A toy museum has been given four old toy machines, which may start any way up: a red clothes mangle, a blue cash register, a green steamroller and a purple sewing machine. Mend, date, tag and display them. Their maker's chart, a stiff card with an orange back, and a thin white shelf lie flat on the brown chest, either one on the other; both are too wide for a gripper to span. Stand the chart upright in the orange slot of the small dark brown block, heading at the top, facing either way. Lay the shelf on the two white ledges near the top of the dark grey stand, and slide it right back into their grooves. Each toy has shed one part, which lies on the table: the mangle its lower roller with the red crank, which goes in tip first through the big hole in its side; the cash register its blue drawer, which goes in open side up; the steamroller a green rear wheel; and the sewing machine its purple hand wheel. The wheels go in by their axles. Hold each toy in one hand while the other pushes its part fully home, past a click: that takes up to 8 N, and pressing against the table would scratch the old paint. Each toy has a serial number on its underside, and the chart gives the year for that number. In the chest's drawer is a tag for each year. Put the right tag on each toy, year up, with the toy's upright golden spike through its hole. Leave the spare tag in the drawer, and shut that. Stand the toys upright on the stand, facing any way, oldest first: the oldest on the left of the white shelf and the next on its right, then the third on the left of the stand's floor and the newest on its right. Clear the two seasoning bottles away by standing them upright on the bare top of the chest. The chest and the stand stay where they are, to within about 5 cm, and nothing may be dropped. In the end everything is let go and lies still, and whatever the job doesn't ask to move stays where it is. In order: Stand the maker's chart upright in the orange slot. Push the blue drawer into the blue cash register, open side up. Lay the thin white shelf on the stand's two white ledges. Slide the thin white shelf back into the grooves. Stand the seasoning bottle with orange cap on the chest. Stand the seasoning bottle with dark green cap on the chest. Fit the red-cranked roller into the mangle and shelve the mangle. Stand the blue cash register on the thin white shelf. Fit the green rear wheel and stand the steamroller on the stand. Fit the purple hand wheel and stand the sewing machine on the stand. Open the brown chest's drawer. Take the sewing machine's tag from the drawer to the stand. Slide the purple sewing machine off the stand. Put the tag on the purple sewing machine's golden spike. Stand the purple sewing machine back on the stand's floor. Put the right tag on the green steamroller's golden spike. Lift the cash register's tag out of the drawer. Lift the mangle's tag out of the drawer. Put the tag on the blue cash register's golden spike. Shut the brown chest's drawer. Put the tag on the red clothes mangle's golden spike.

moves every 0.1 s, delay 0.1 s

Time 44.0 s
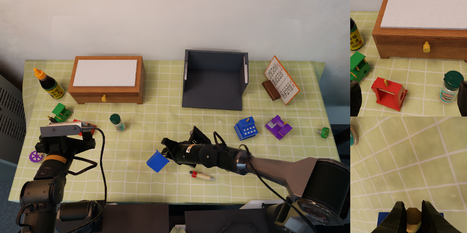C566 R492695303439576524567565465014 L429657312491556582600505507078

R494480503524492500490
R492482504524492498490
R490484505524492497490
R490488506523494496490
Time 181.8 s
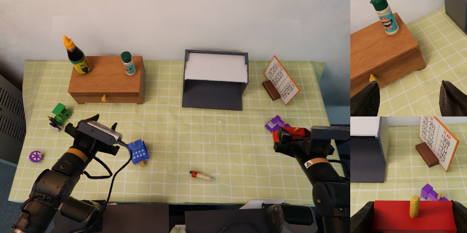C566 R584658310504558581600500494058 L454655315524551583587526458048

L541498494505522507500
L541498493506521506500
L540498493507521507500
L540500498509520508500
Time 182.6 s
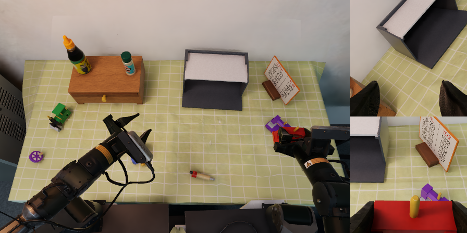C566 R584658310504558581600500494058 L480654314553544573555547431048

L534517518511515508500
L533521516511516508500
L532524513509517507500
L530528507507517505500
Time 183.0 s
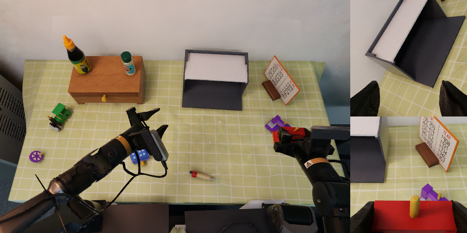C566 R584658310504558581600500494058 L493660320562540568537561430048

L529531503504517504500
L527533496502517503500
L525535490500518503500
L522535484497519502500
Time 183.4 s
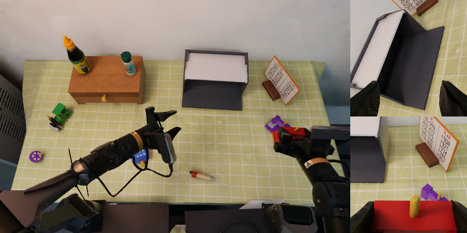C566 R584658310504558581600500494058 L504668320573539556520566428048

L520536480495519501500
L516537476492518500500
L512537473490517500500
L505538472487515501500
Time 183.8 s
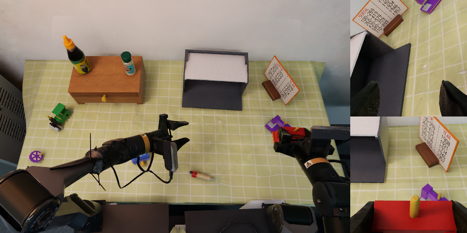C566 R584658310504558581600500494058 L511678314583541537503563422048

L500539471485514502500
L493539471482512504500
L488539470480511505500
L483538469479510507500
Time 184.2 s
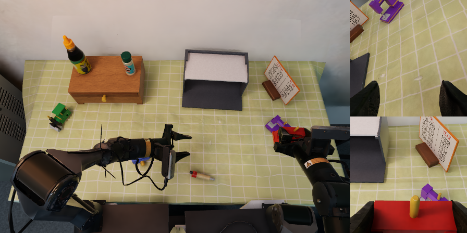C566 R584658310504558581600500494058 L512689305587547516488551415048

L482535470479509507500
L485526477484506505500
L488522479486504504500
L490519481487503504500
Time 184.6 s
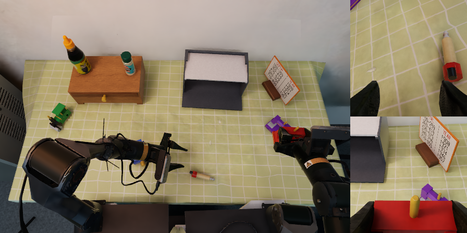C566 R584658310504558581600500494058 L508698298584554498476533409048

L491518482488503504500
L491517483489502504500
L493512488492501503500
L497510492494500502500
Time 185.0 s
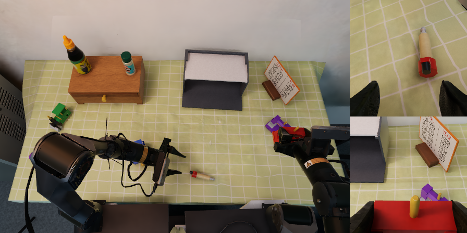C566 R584658310504558581600500494058 L507703293582556489472523407048

L500509494496499501500
L502509495497499501500
L504508496
L505508496
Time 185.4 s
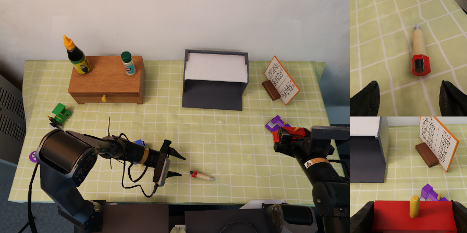C566 R584658310504558581600500494058 L507705292582556487471520406048

L505507498
L502506499
L501504500
L500503501
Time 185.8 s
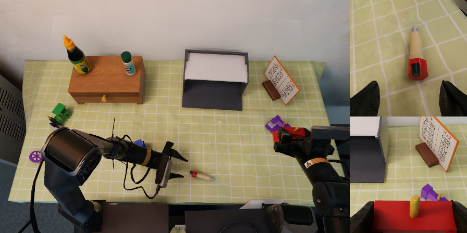C566 R584658310504558581600500494058 L509706291582556486471519406048

L499503501
L499503501
L499503501
L499503500
L499502500
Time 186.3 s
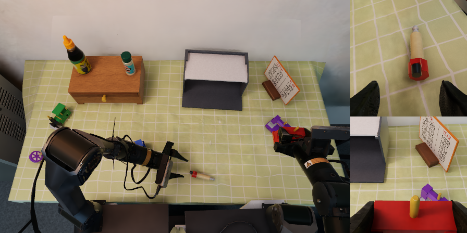C566 R584658310504558581600500494058 L509706291582556487472519406048

L499502499
L498502499
L499502499
L499501499
L499501499
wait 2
L507507496
L513512493
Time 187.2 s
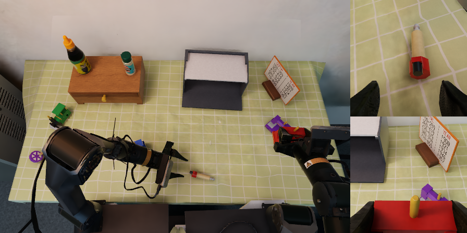C566 R584658310504558581600500494058 L509707291581556487472519406048

L514513494
L513511497
L513508499
L513506500
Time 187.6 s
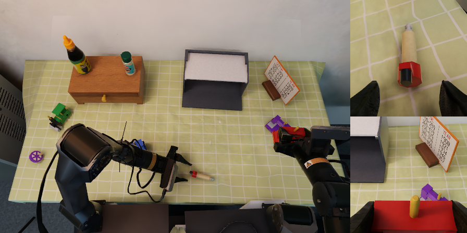C566 R584658310504558581600500494058 L513711288581557486472517406048

L512504502
L511504503
L511503503
L511503503
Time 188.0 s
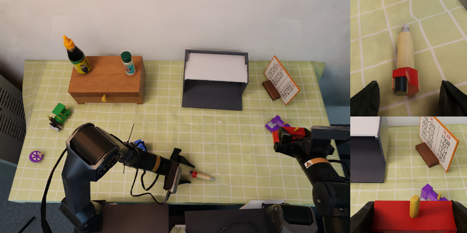C566 R584658310504558581600500494058 L515714287581558486472517406048

L511502503
L509500504
L506499504
L504499504
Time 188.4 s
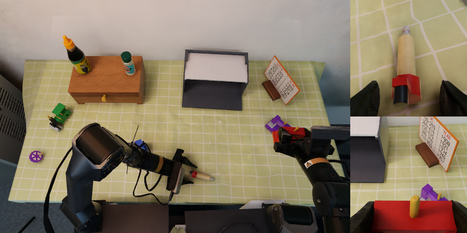C566 R584658310504558581600500494058 L517715287581557486472517406048

L503499503501500499460
L503499503501500499460
L503498504501500499466
L503498503501500499478
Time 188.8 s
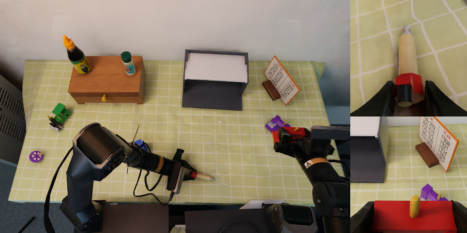C566 R584658310504558581600500494058 L518715287581557487472517406023

L502498502501500499478
L501499501500500499478
hold
hold
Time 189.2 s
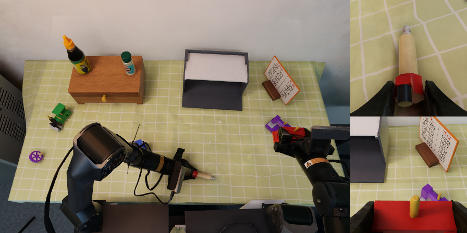C566 R584658310504558581600500494058 L518715288581557487472518406023

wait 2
R492500500498498503490 L501486500
R484501500497496506490 L501472500
R478502499495494508490 L503467501507502501490
R477505498493494508490 L504470502514504503490
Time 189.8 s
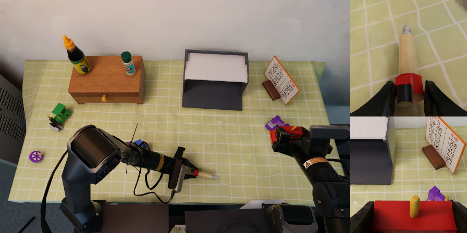C566 R581657310500557582600504497058 L519710288582556487473519406023

R477506498492494508490 L507478503520505505490
R477507498491494509490 L508483504522506505490
R477507497491494508490 L508485503524506505490
R476507497492493508490 L508484504524506504490
